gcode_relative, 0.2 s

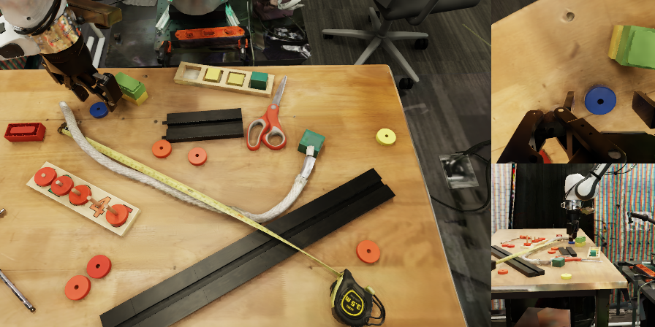R 468 -171 24, 0 0 -100, 41 91 0, 63. Camera 892 125 541, -46 1 -89, 3 100 -1

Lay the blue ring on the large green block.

G91 G1 X0.0 Y0.0 Z0.0 A0.0 B0.0 C0.0 S62.9
